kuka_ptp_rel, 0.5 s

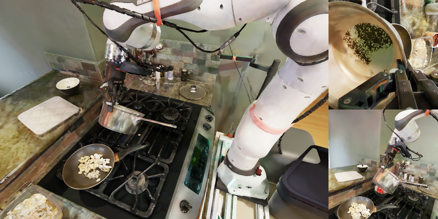R joints -13 -12 13 -122 35 110 -8, 505 129 311, 1 51 -86, 9 86 50, 6. Camera 156 477 699, 28 -70 -66, -93 -37 0

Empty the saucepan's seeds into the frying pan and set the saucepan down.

PTP_REL {A1 -4.80, A2 -5.85, A3 -0.09, A4 -9.16, A5 -20.10, A6 3.58, A7 1.40}
GRIP(0.2)
